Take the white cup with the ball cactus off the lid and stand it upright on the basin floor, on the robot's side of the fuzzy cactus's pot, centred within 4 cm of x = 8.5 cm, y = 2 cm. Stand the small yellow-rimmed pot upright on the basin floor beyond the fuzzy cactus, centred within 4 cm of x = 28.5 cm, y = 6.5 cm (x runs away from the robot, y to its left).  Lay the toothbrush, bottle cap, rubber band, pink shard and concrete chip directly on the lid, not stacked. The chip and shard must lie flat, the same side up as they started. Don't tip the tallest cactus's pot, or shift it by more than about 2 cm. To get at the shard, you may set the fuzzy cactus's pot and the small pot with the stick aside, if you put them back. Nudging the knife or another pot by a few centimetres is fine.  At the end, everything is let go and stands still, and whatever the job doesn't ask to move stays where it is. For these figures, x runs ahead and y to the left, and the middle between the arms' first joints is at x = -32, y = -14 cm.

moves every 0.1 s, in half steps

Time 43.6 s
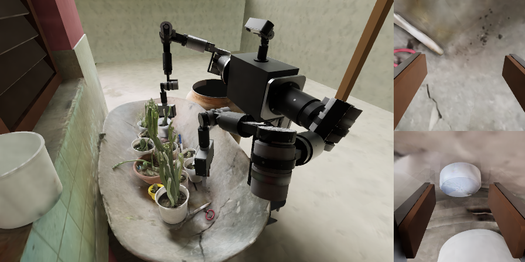C534 R450698550506599485595489469037e452557612 L514670394507599492527506596054e546565332

L503550384494488500505
L505544398494490498506
L504538412496490499505
Re502494490 L503526439498494499500
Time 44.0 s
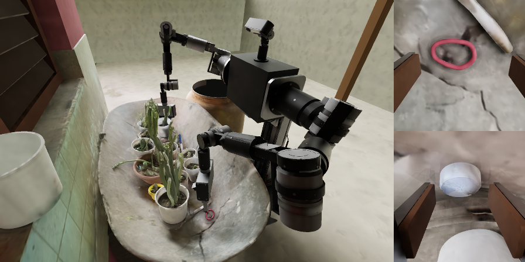C534 R450698550506599485594489469037e452557612 L515678374508599489520509598062e554571320

Re502494490 L502516465498496499500
L502508484e509520488
L501502496e505516493
hold
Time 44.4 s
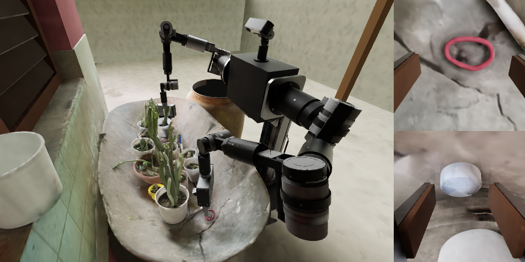C534 R450698550506599485595489469037e452556611 L515680371508599488518510598062e556574318

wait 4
R500502500
R500504500
R500504500
R500504500
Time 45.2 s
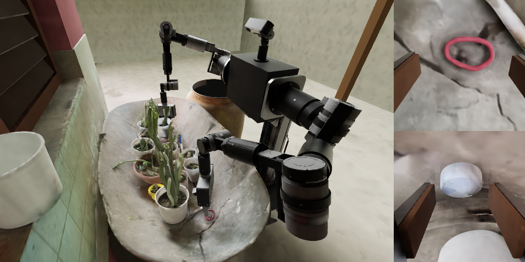C534 R450699550506599485595489469037e452556611 L515680371508599488518510598062e556574318

R500504500
R500504500
R500504500
R500504500
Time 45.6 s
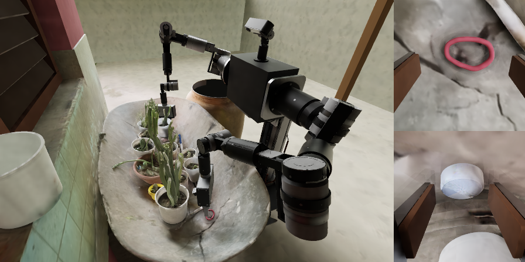C534 R450699550506599485595489469037e452557611 L515680371508599488518510598062e556574318

R500506500
R500506500
R500500500
R500500500
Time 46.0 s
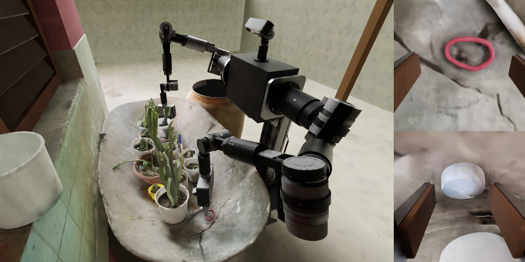C534 R450700550506599485595489469037e452557611 L515680371508599488518510598062e556574318

hold
hold
hold
hold
R500500500500500500488
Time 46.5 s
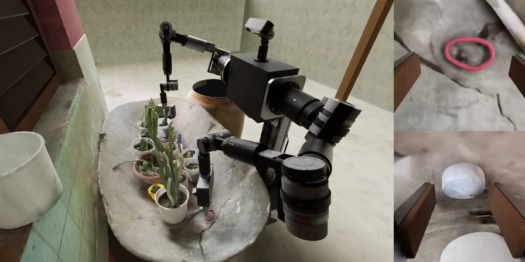C534 R450699550506599485595489469034e452557611 L515680371508599488518510598062e556574318

R500500500500500500488
R500500500500500500494
hold
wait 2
R501488504
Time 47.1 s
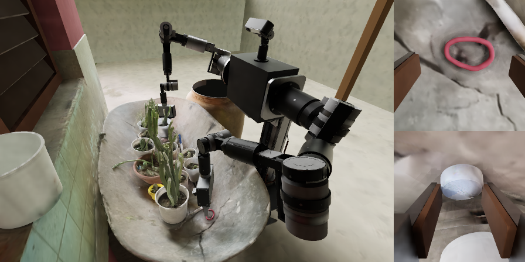C534 R450699550506599485595489469028e452556611 L515680371508599488518510598062e556574318

R504478508
R504464512
R505452517
R502460511
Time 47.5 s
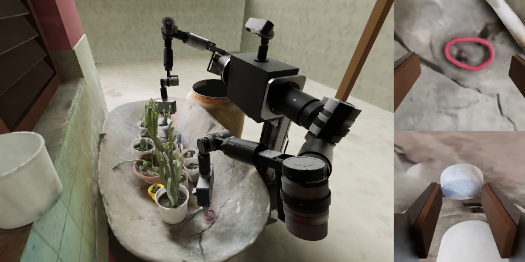C534 R451691553506599485595489469028e455551616 L515680371508599488518510598062e556574318

R502474507
R501488503
hold
hold
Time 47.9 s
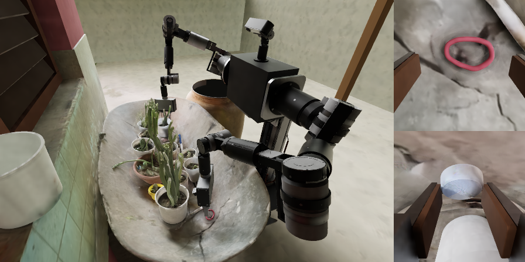C534 R451689554506599485594489469028e457548617 L515680371508599488518510598062e556574318

hold
R509484503501496503500
R518470504502494505500
R539438499506488513500
R557412495508482518500
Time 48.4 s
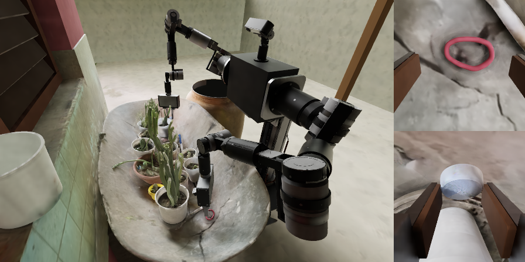C534 R458679554501599488597496476028e463538612 L515680371508599488518510598062e556574318

R565408474514474516500
R568412454516468514500
R551438423514466516500
R524460411515468523500
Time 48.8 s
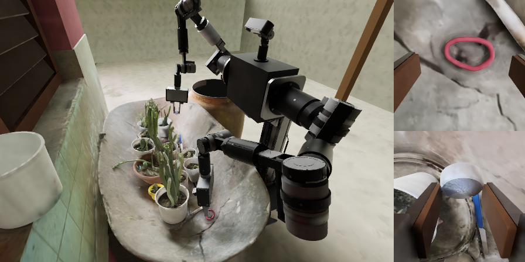C534 R470664541491600498600509499028e484515582 L515680371508599488518510598062e556574318

R515492387507470517500
R499512374498472516500
R485526376498472518500
R478534379498474518500
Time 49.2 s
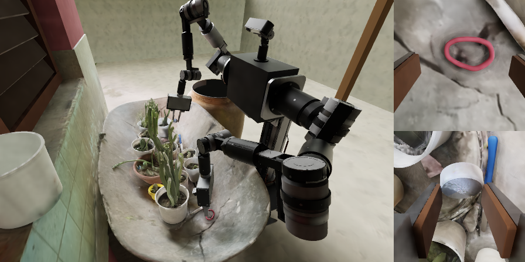C534 R468666515478597495595523520028e490519560 L515680371508599488518510598062e556574318

R458546393495480513500e456568444
R442554402492484510500e420586473
R436562417489488507500
R431566433489490507500
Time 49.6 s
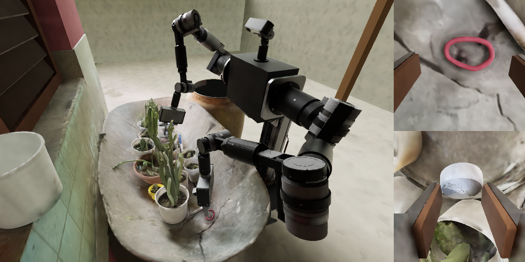C534 R455677494471595485590532529028e479535551 L515680371508599488518510598062e556574318

R444568454492494504500e421596508
R461568471e415600523
R478560484
R486550491
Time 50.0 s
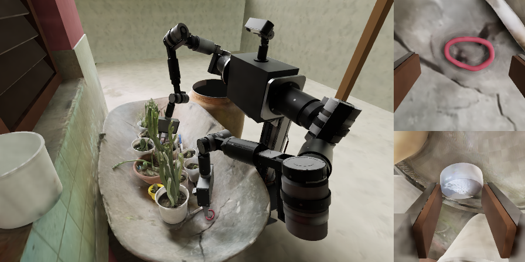C534 R447690489471594482589533530028e467551552 L515680371508599488518510598062e556574318

R489536494e465554515
R495526496e463552525
R499514497
R500504500
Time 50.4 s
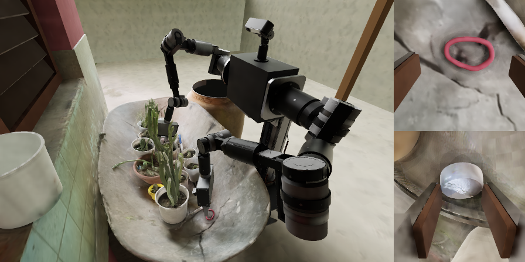C534 R446695488471594483589533530028e462559554 L515680371508599488518510598062e556574318

hold
hold
R500500500499500502512
R500500500499500502512
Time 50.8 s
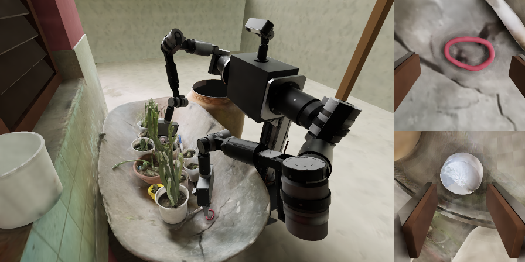C534 R446694488470594482589534530037e462559554 L515680371508599488518510598062e556574318

R500502500500500500505
hold
hold
hold
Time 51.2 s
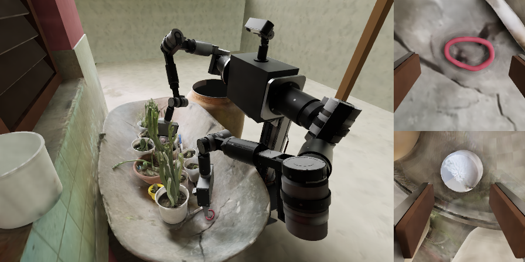C534 R446695488470594482589534530039e462558555 L515680371508599488518510598062e556574318

R505486504
R511472506
R522450510
R534436517e499462538
